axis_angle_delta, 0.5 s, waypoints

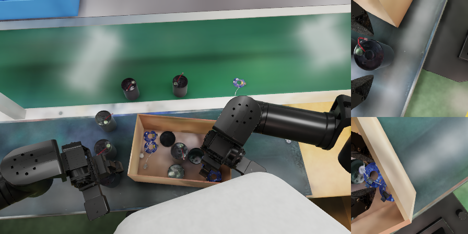R 294 -98 49, 0 0 -100, -79 61 0, 48. L 269 248 72, -1 0 -100, -33 94 0, 73. Camera 148 28 861, 38 -2 -93, -7 -100 0

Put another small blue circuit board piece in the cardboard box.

right position: -0.4 -0.3 -1.4; rotation: -0.16 0.86 -0.49 0.2; gripper: 4.2
left position: 0.1 0.0 -0.3; rotation: 0.72 -0.59 0.36 0.7; gripper: 7.4
